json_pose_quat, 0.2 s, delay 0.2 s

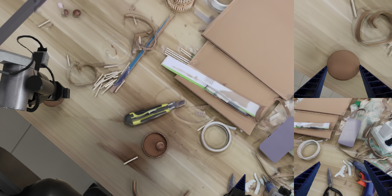R 344 -227 115, 76 19 -62, 23 -97 0, 103. L 188 415 46, 15 11 -98, 59 -80 0, 74. Camera 171 32 1023, 19 14 -97, 61 -79 0
{"right": {"position": [0.344, -0.227, 0.115], "rotation": [0.053, -0.893, -0.104, -0.435], "gripper": 0.103}, "left": {"position": [0.188, 0.415, 0.046], "rotation": [0.028, -0.946, -0.312, -0.088], "gripper": 0.074}}

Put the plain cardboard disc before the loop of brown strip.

{"right": {"rotation": [0.054, -0.893, -0.105, -0.434]}, "left": {"position": [0.186, 0.416, 0.027], "rotation": [0.029, -0.946, -0.312, -0.087], "gripper": 0.068}}
